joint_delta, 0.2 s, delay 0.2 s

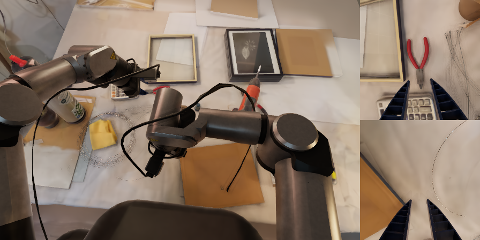R joints -88 -27 73 -93 96 -85 16, 312 28 38, -7 2 -100, 36 93 -1, 27. L joints 80 172 63 -56 -35 -43 -12, 564 154 52, 25 -34 -91, -97 -13 -22, 37. Camera 135 -27 752, 40 4 -92, 9 -100 0

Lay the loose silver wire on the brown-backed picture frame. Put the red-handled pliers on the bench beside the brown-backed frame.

R470568539544493533441489 L551566525622519457539488
